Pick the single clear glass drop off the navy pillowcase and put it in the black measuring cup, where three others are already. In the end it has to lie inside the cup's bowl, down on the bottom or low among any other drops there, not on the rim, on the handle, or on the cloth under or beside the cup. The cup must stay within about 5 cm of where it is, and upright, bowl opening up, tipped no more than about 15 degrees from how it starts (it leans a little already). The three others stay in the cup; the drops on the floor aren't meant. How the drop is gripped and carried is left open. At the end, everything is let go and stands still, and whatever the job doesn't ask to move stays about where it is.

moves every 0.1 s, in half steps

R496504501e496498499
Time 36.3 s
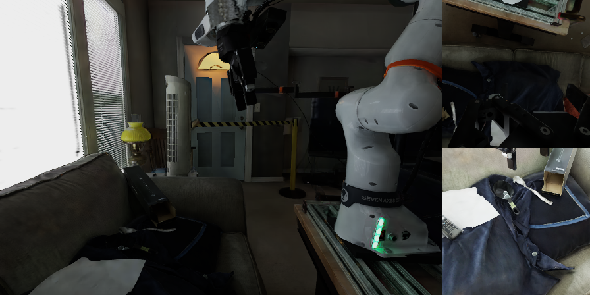C509 R516502368522597492511489401088e620421380

R484516510503500501500e487496498
R465534521503500503500e469492496
R441558538506498506500e449488493
R422582556509496507500e426484490
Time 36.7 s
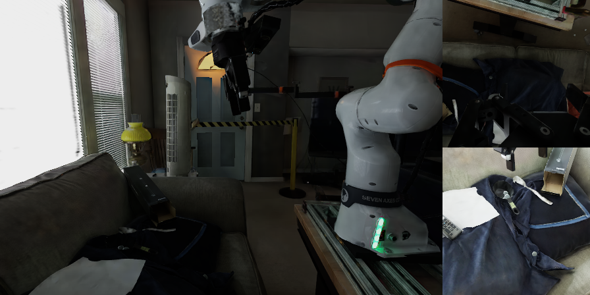C509 R511507370520598493511491401088e616420380

R409606573512494509500e405482490
R401626585512492509500e385484493
R397644592513488508500e369488496
R400658595513484508500e356494503
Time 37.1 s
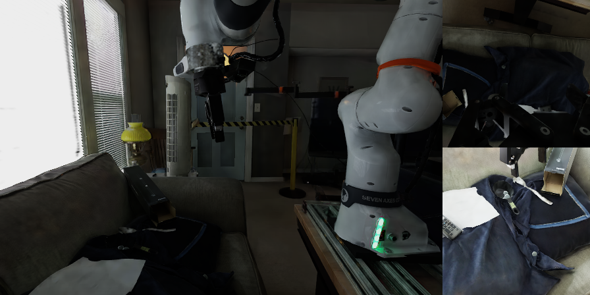C509 R498525382514599500514498401088e602418379

R407672597512480510500e347504511
R417682596510476511500e342514521
R431690591508474510500e339526532
R444696582504472511500e339538543
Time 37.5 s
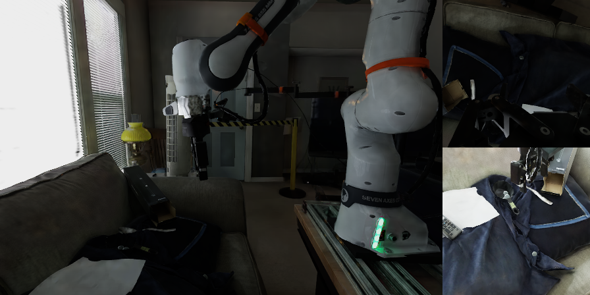C509 R487551396508599506524504403088e580420382

R460698572502470512500e342550552
R474696558498468511500e350562562
R488688538494468513500e361572569
R499678520490470514500e375580572
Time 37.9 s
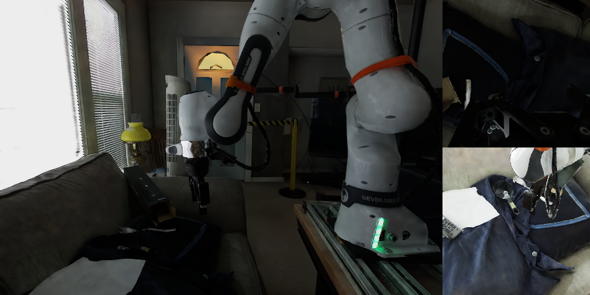C509 R484580405502600506537505407088e559428390

R508664504487472517500e388584574
R514648493485474518500e403586573
R519628482483476519500e419586571
R521608475483478519500e435582568
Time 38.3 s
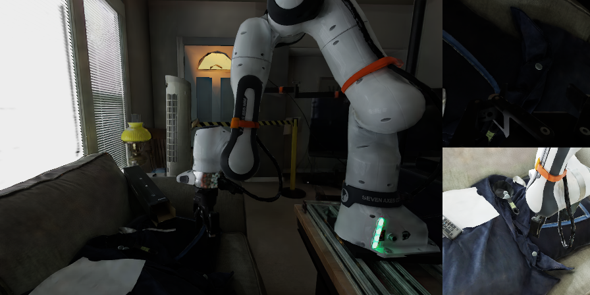C509 R488602404494600499547502412088e545440399

R520588472485482516500e448574561
R518568472486486515500e461564552
R512548474490488512500e473550542
R505528483491492512500e485534529
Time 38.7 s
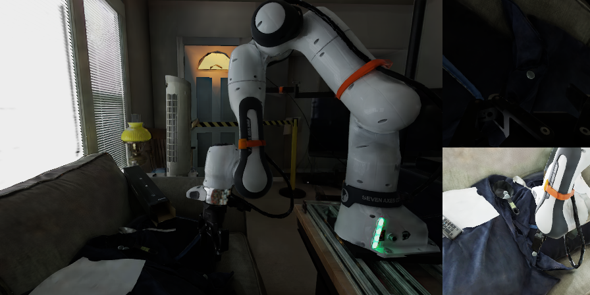C509 R492613400489599492553499415088e538449406

R499512490495496508500e493518517
R493502498498500505500
R490496501
R490494501
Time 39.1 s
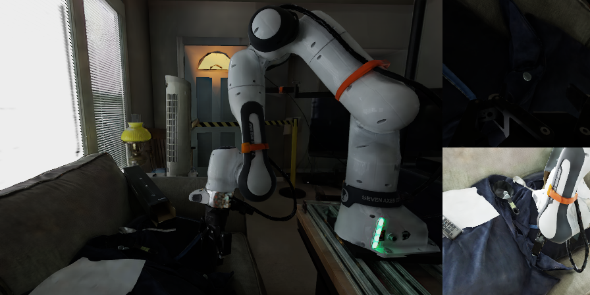C509 R493615399487599490555499416088e537451408

R490494501
R490494501
R491496503
R495496504
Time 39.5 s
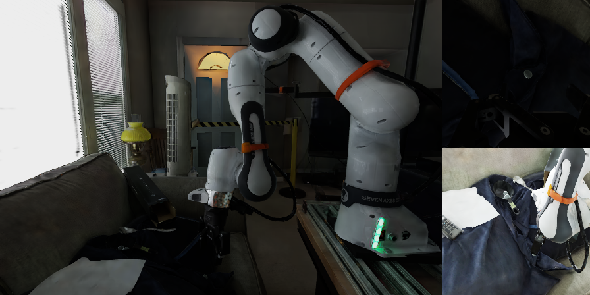C509 R491615399486599490554499416088e537451408

R498498505
R499498504
hold
hold
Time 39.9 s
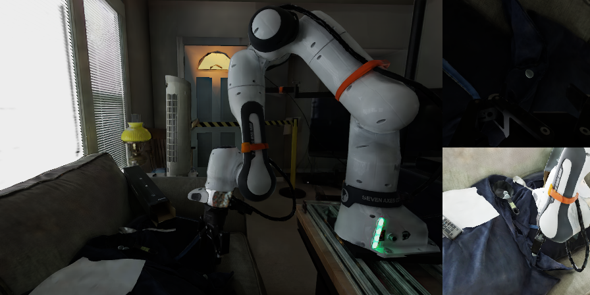C509 R491614399486599490554499416088e537451409

hold
hold
hold
R499512498500512500460
R497524497500526500460
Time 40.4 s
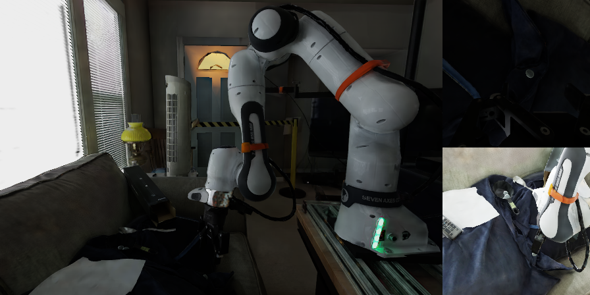C509 R491614399486599490553499415085e537451409

R496538495500538500460
R495550491500542500460
R494556489502544499465
R491558493502544499474
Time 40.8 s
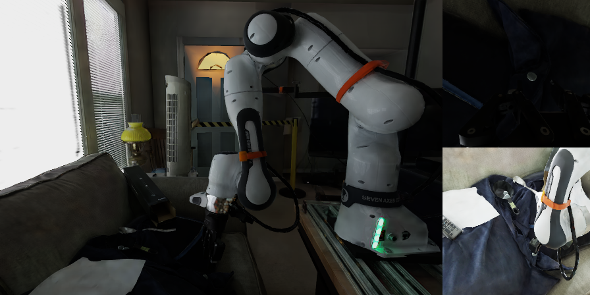C509 R491619399484598493533499406042e533456405

R492546495502532499484
R491542499502520499493
R492536503502510499500
R493532505502506499500
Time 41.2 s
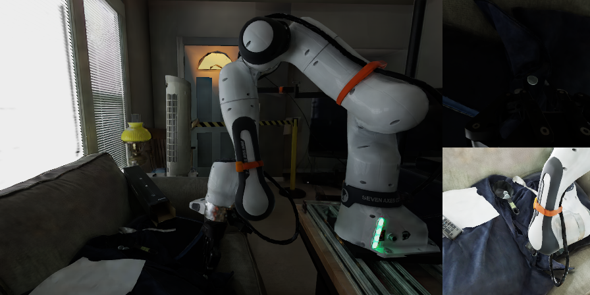C509 R490624398483598495524499403030e529460402

R495532504
R496532501
R497528499
R497528499
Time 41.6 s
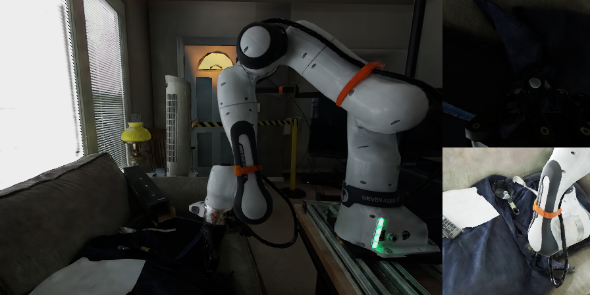C509 R489626398483598495523499403030e528463402

R497526499
R497522499
R498520501
R500516500
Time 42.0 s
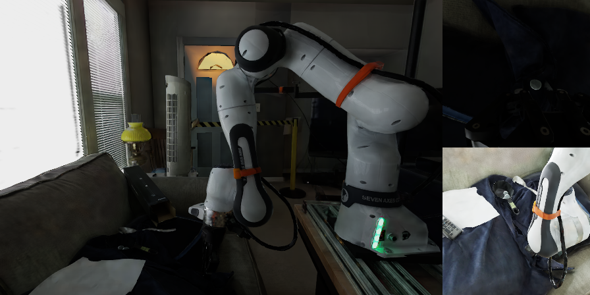C509 R489628398483598495523499403030e527464403

R500514500
R500512500
R500512500
R500512500
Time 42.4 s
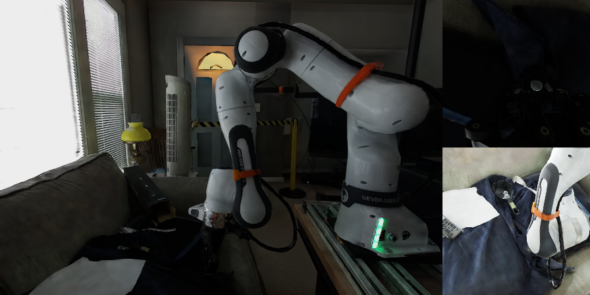C509 R489629398483598496522499402030e526465402

R500508500
R500504500
hold
hold
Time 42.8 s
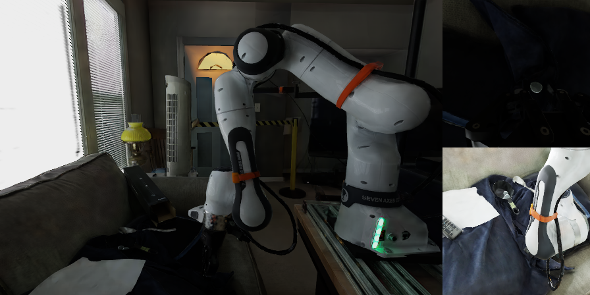C509 R489630398483599496522500402030e525466401

hold
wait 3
R502498499500500500470
R502498499500500500470
R502498499500500500474
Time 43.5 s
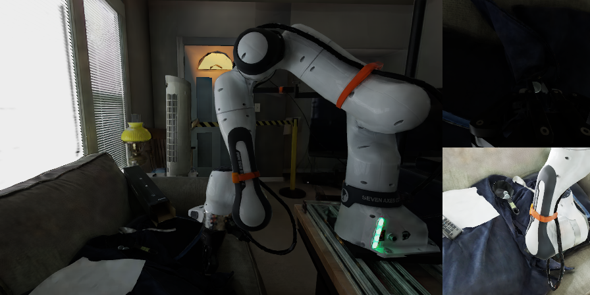C509 R489630398483599496522500402018e525466401

R502498499500500500483
R502498499500500500483
R502498499500500500483
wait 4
R504490499
R504482501
R506472500
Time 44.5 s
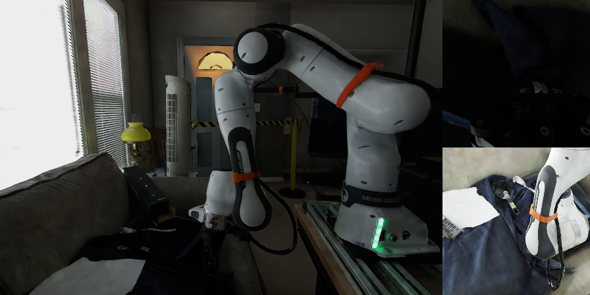C509 R489629398483598496522500402017e526466401

R507464502
R504468501
R504474501
R504482501
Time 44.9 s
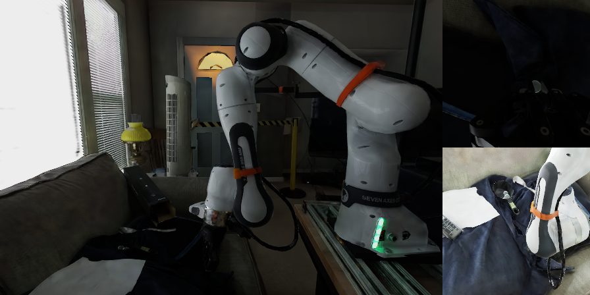C509 R489626398482598497522500402017e527463401

R504488501
R504492501
R504492501
R503492501
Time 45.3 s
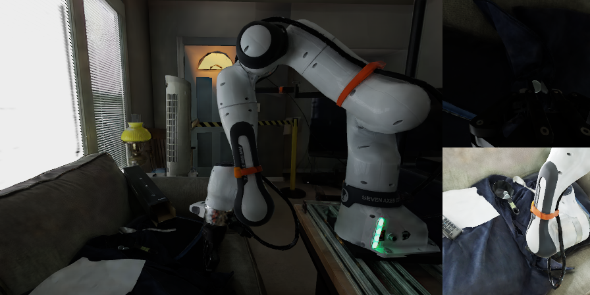C509 R489626398482598497522501402017e527462400

R503494501
R503496501
hold
hold
